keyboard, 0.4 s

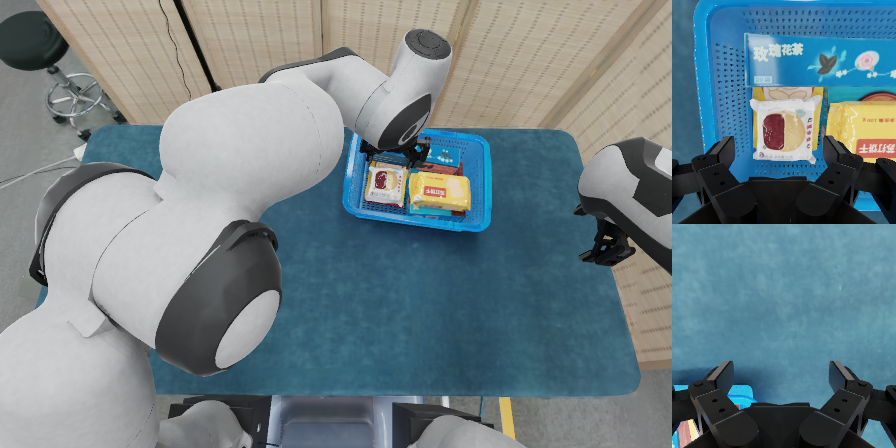R 464 625 242, 0 100 0, -15 0 -99, 85. L 126 702 448, -3 100 3, 99 3 -15, 80. Camera 866, 1 92 39, 100 -1 0

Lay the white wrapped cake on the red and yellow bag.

L> f1 x1
